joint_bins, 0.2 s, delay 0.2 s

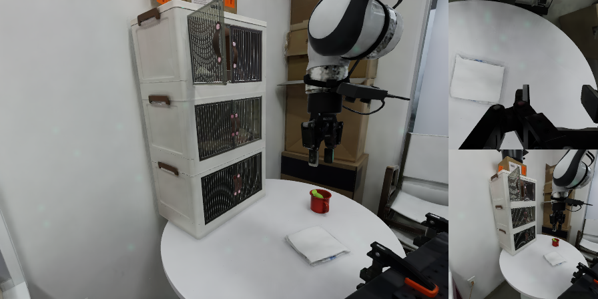R joints 5 -12 2 -155 10 137 -7, 371 66 388, -10 10 -99, -10 99 11, 58. Camera 22 510 586, 85 -44 -29, -48 -88 -5

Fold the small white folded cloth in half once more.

125 169 128 141 133 160 127 101
